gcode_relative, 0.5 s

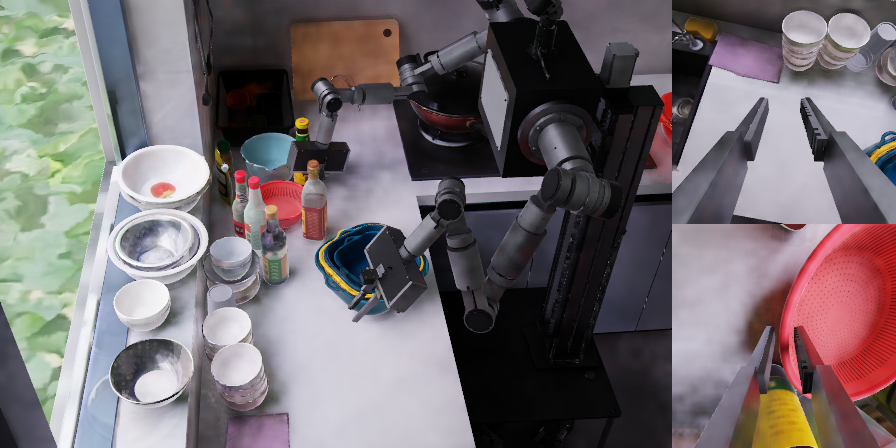R 597 -258 51, 24 6 -97, 94 24 25, 16. L 516 412 296, 57 7 -82, 21 -98 6, 27. Base. Camera 625 1562 1569, -4 -74 -67, -100 6 0

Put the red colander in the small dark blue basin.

T1 G91 G1 X3.0 Y0.4 Z2.4 A0.1 B-0.6 C0.2 S0.0
T2 G91 G1 X0.0 Y0.0 Z0.0 A0.0 B0.0 C0.0 S27.4
